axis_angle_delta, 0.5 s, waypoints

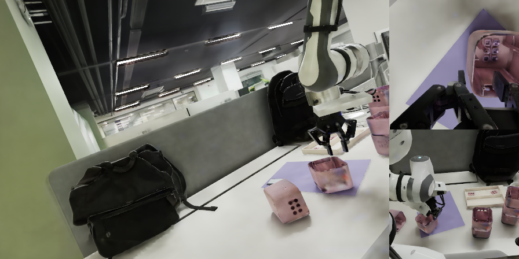R 383 11 117, 2 4 -100, 54 84 4, 36. Camera -83 600 399, 95 -30 -7, -31 -88 -36

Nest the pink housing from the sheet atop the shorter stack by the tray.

position: -0.2 -0.1 -2.7; rotation: 0.44 0.90 -0.06 0.2; gripper: 3.6
